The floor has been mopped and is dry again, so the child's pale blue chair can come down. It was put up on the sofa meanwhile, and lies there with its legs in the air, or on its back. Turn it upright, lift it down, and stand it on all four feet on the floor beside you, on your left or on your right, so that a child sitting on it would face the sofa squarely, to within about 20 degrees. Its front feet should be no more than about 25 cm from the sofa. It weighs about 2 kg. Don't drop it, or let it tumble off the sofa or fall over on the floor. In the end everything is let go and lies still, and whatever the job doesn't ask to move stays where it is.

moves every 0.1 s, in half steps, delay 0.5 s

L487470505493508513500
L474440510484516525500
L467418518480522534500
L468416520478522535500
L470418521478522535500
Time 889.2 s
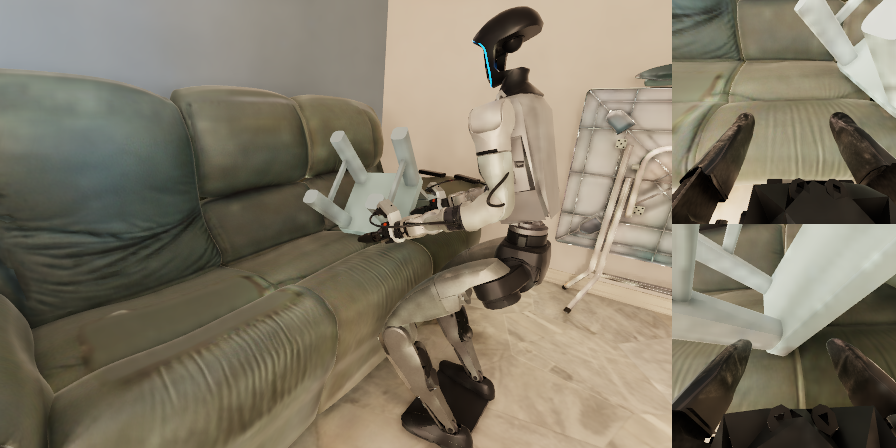C517 R576581540432541560568507573079e637544482 L526583478437542565571498570079e586544420

L471420518479522537500
L476422518479522537500
L477424517479520537500
L481428515479520537500
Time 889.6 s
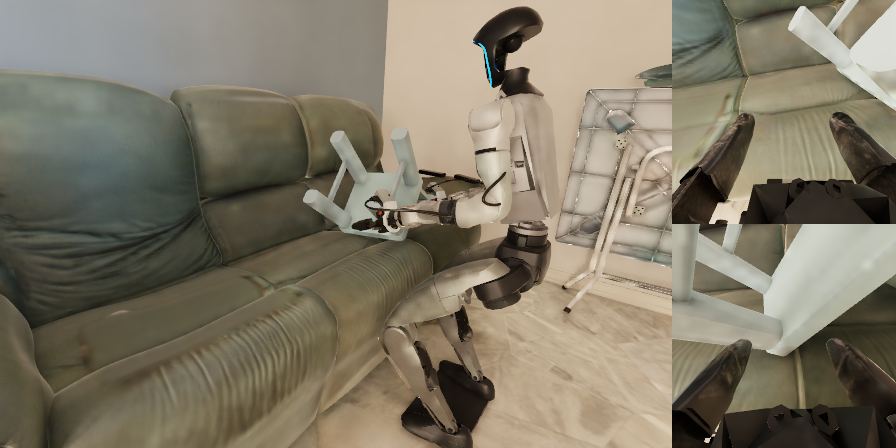C517 R576581540432541560568507573079e637544482 L521573480437539567576514563079e582543418

L481430511479520537500
L485432510479520537500
L487430514479520537500
L493432520479520537500
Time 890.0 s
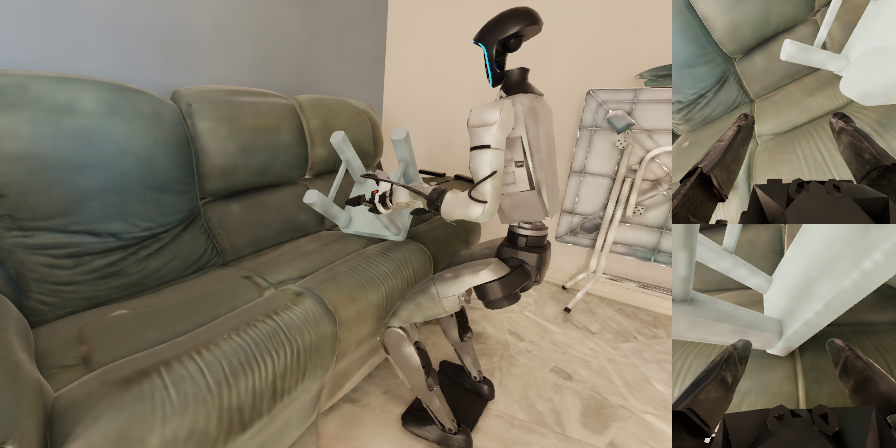C517 R576581540431541560568507573079e637544482 L517560484440534572579538548079e574542416

L496432523479518537500
L502434524479518537500
L503436526480518538500
L507438528480518538500
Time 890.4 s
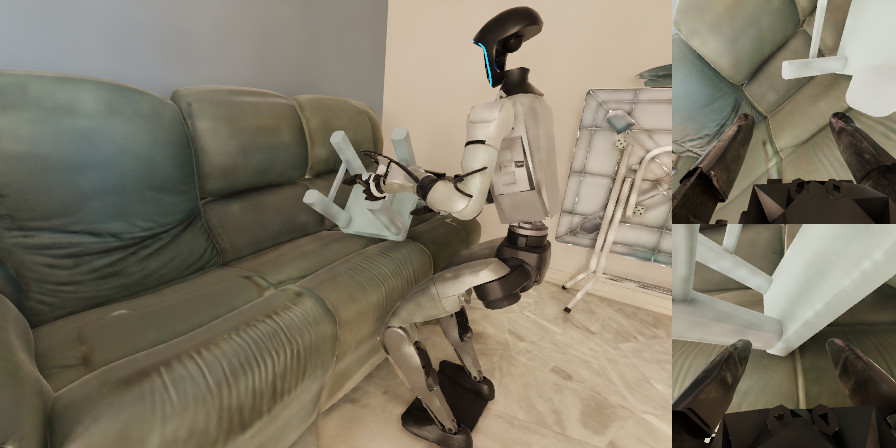C517 R576581540431541560568507573079e637544482 L515548486444531576574560531079e566539414

L509440532480518538500
L511442533480518538500
L513444532480518538500
L517448531480518538500
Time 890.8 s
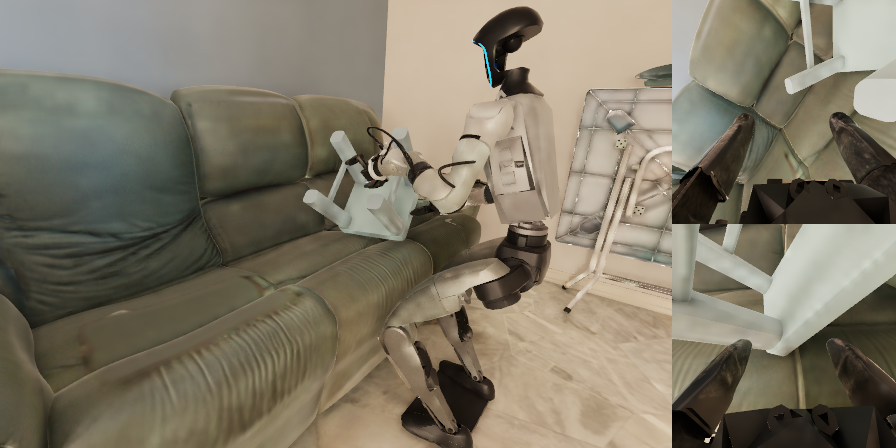C517 R576581540431541560568507573079e637544482 L516536492449529581561579509079e556534416

L517450531482516537500
L519454531482516537500
L519456531482516537500
L524456535481518540500
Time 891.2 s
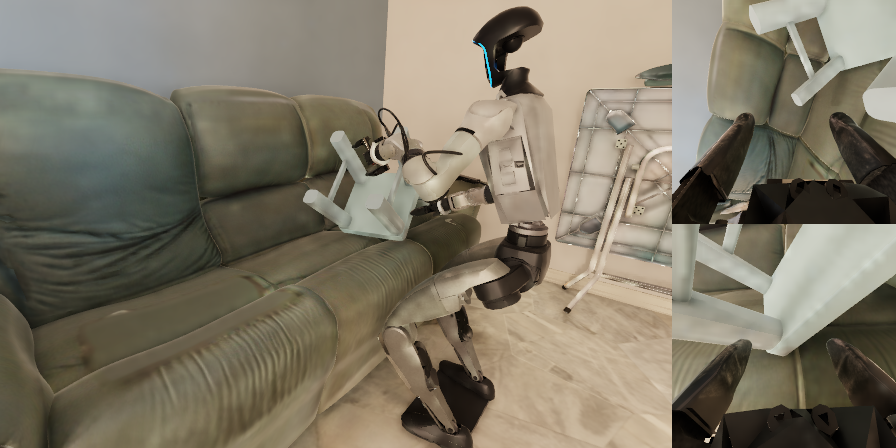C517 R576581540431541560568507573079e637544482 L520527499455529584542590491079e548528419

L529456539481518540500
L531460540481516540500
L533462543482516537500
L538464548484516537500
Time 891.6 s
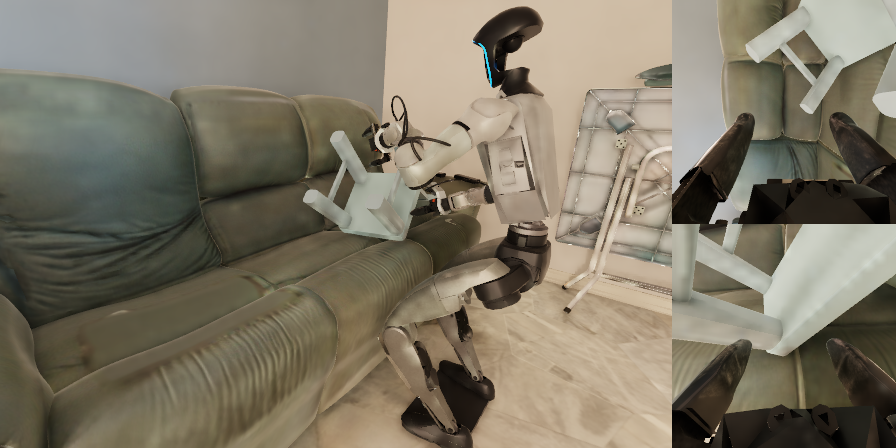C517 R576581540431541560568507573079e637544482 L525520506461531587520595475079e542521425

L539464549484514537500
L520472532489506526500
L520474532491506525500
L529470539490508528500
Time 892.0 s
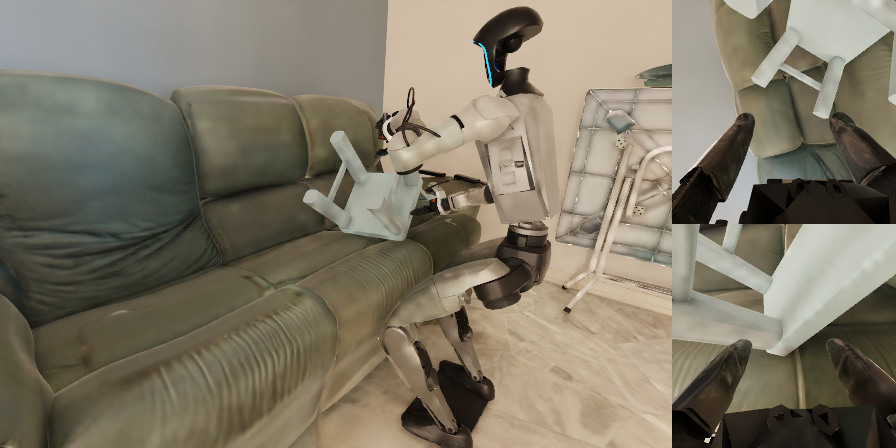C517 R576581540431541560568507573079e637544482 L533515513467534588497593463079e539516432

L526466538493508524500
L523470538493506524500
L529472539492508523500
L532468542495508524500
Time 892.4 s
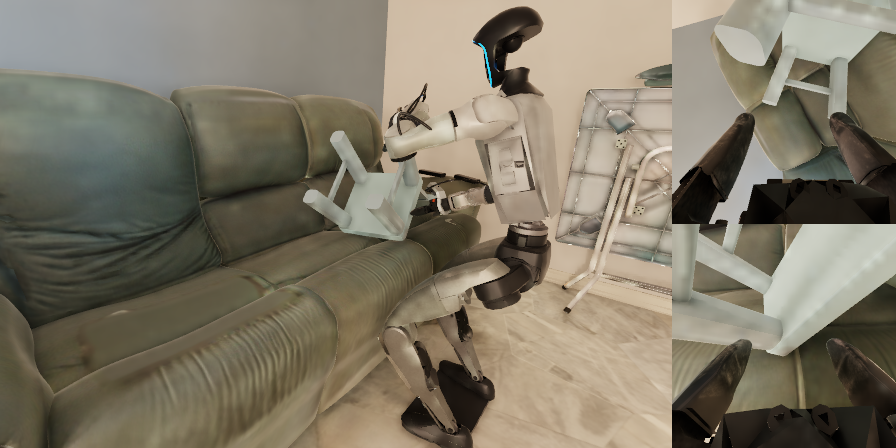C517 R576581540431541560568507573079e637544482 L542512521470538588475586454079e538510443

L518472533496504521500
L513472527497502515500
L508472523500502512500
L506474519502500508500
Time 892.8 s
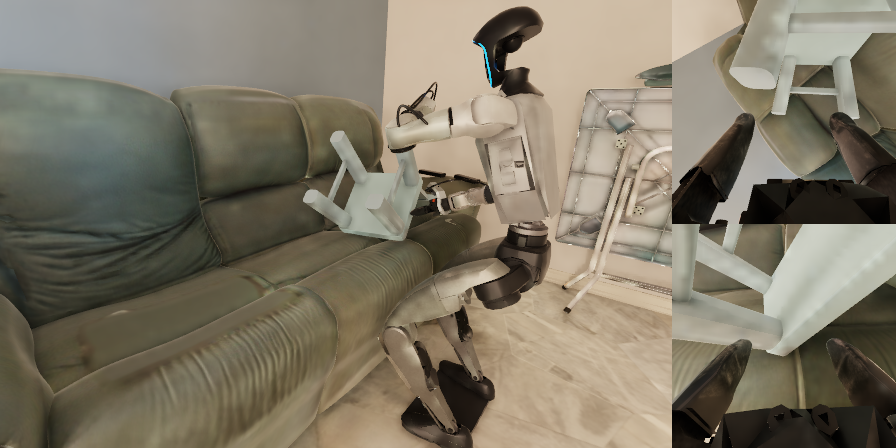C517 R576581540431541560568507573079e637544482 L550510527473541587459577451079e540506451

L504474516502500508500
L502472515503498505500
L502472515503498505500
L502474515505500504500
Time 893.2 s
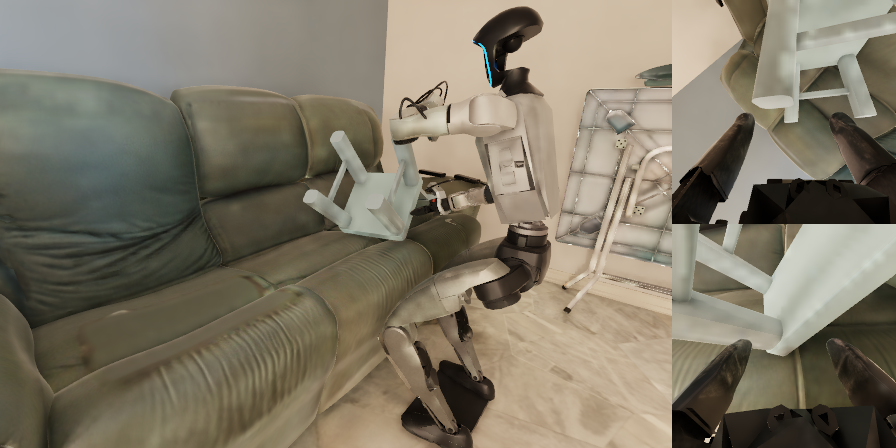C517 R576581540431541560568507573079e637544482 L556509533474544586447568450079e543502458

L502474515505500504500
L500474512
L496472509505498502500
L492472507506496499500
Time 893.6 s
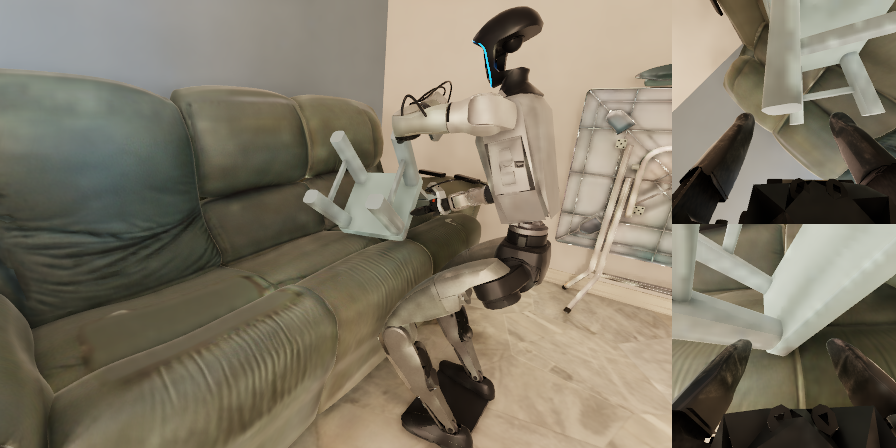C517 R576581540431541560568507573079e637544482 L559508535474544586442564449079e545500461

L491472505506496499500
L493472504508496498500
L493472504508496498500
L492478502506496499500
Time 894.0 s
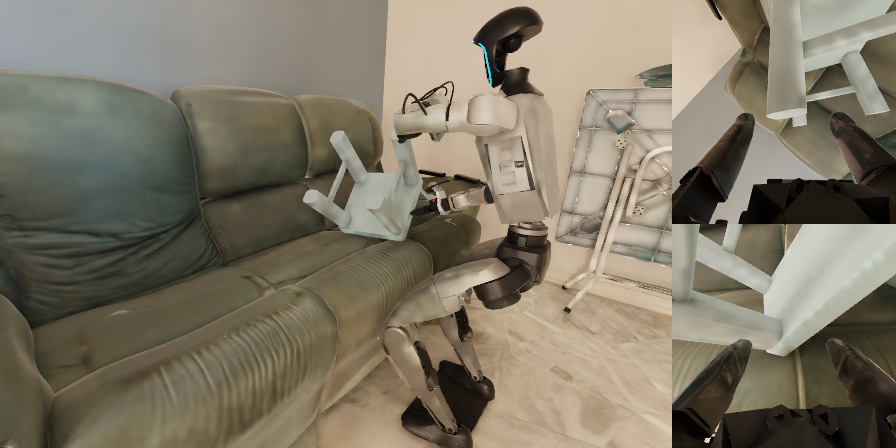C517 R576581540431541560568507573079e637544482 L561508537474545586440562449079e546499463

L494486501
L497492502
L497496502
hold
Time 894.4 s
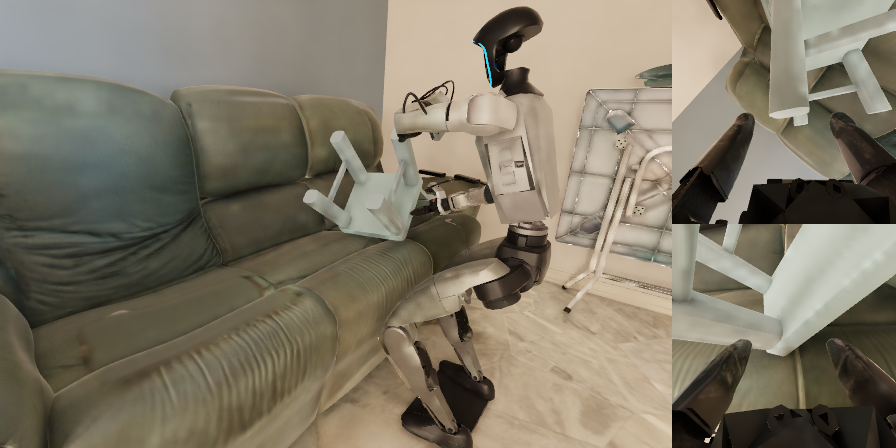C517 R576581540431541560568507573079e637544482 L561507537474544586440562450079e546498463

hold
hold
L497516520502494499500
L493534541503488501500
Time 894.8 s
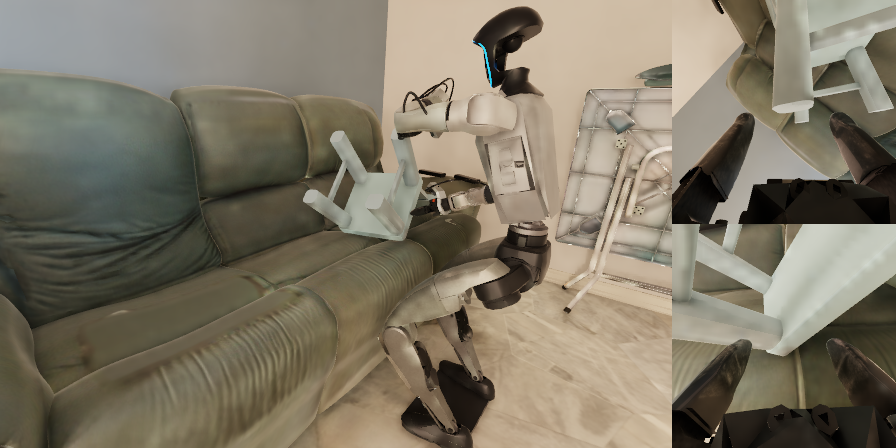C517 R576581540431541560568507573079e637544482 L560505537473543586441563450079e546498463

L487548555504482503500
L478552556502478503500
L477552554502476503500
L477552554502476503500
L478534535500484504460
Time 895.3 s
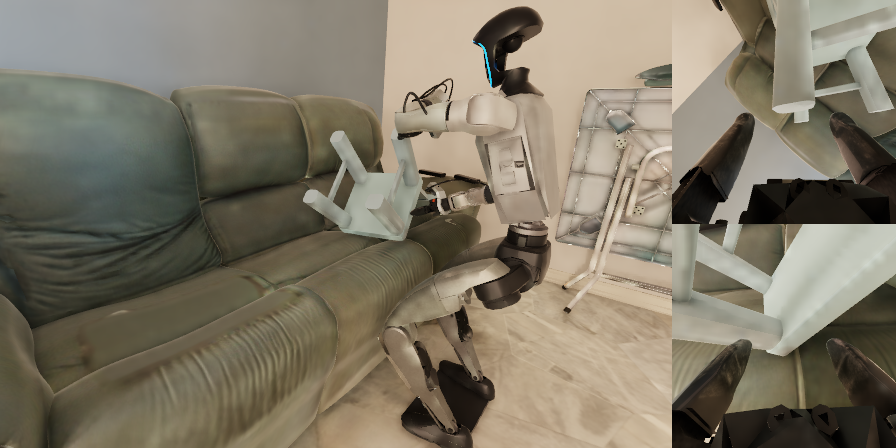C517 R576581540431541560568507573079e637544482 L560506539472542586442564450079e548498465

L478516514500490504460
L489502501500498504460
L498502501499500503460
L498502501499502503460
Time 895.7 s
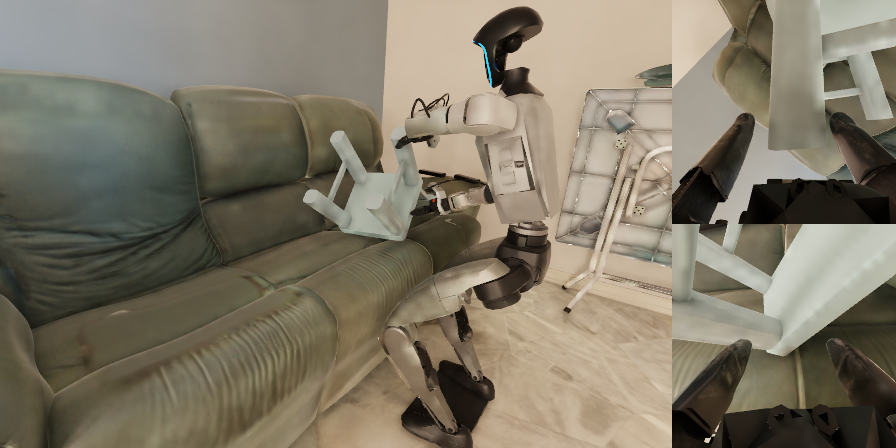C517 R576581540431541560568507573079e637544482 L560515550462541583448565445079e556502471

L498502501499500503460
R497496499500498500500 L485508476507494496490
R495490498497496499500 L467514452513488490490
R492486498497494499500 L457518435519482485490
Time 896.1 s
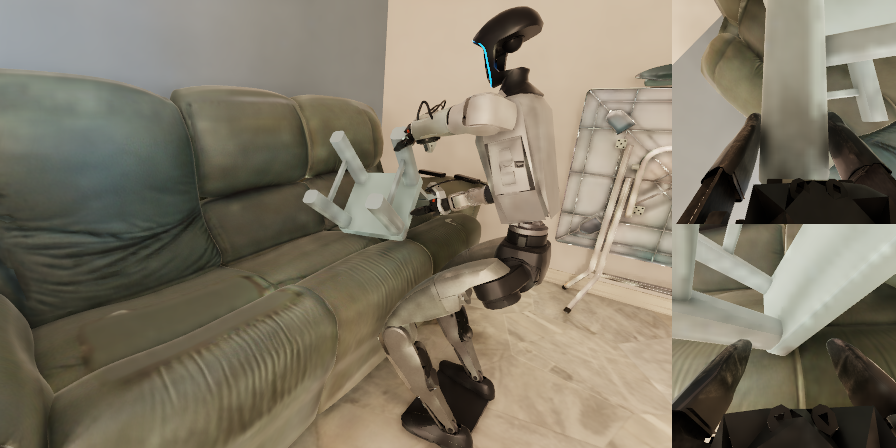C517 R576581540431541560568507573079e637544482 L558518553458541581451565442060e561503473

R491486500496494497500 L453524428516478480490
R490488499495494498500 L452530426514480476490
R490486499496494500500 L451532424511482475490
R490484499496494500500 L452536421511484474490
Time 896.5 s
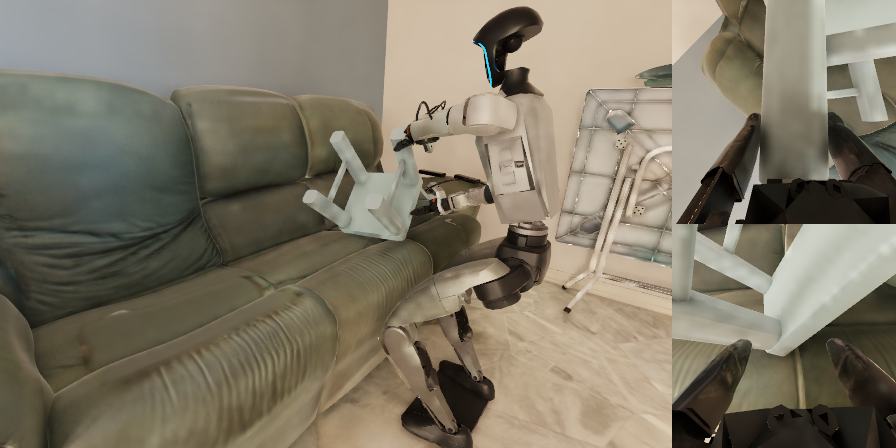C517 R576581540431541560568507573079e637544482 L557518551458538582451566444060e559504472

R488482500497494499500 L455538422510486472490
R488482500497492499500 L455540422511488474490
R488482500497492499500 L456542424511490474490
R490484499497494499500 L459544427511492475490
